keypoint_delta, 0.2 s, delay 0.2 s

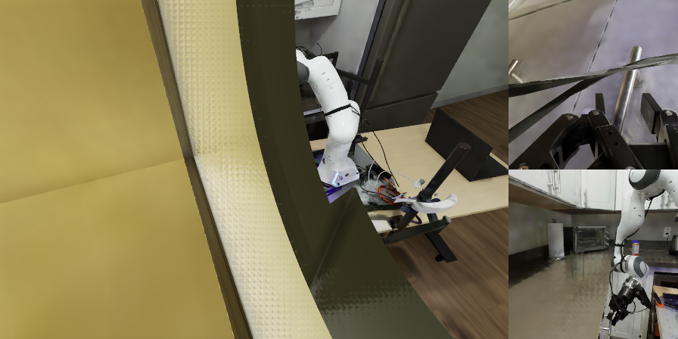R 93 1020 789, -17 50 -85, -30 -85 -44, 40. Camera 1088, 0 71 71, 100 0 0

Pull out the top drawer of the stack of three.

R496503497487467483511535519
